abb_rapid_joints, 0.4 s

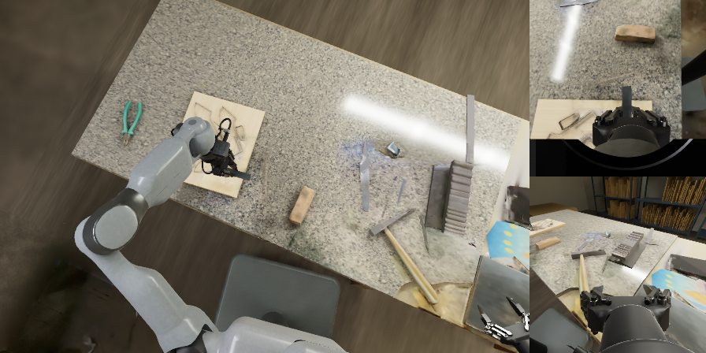R joints 55 -42 -67 95 37 -25 -78, 297 -567 135, 71 40 -58, 50 -87 1, 89. L joints 111 47 -57 -83 -56 3 61, 501 273 69, -1 -34 -94, -100 4 0, 22. Camera 195 94 1372, 24 6 -97, 25 -97 0
T_ROB_R: MoveAbsJ [55.2,-42.3,-66.9,95.3,37.1,-25.2,-78.4], vmax, fine, tool0;
T_ROB_R: g_MoveTo 89.4;
T_ROB_L: MoveAbsJ [110.8,47.2,-56.9,-83.3,-56.0,3.2,60.5], vmax, fine, tool0;
T_ROB_L: g_MoveTo 22.2;

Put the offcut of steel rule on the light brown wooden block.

T_ROB_L: MoveAbsJ [110.5,50.1,-59.2,-89.0,-59.3,9.7,55.8], vmax, fine, tool0;
T_ROB_L: g_MoveTo 0.0;
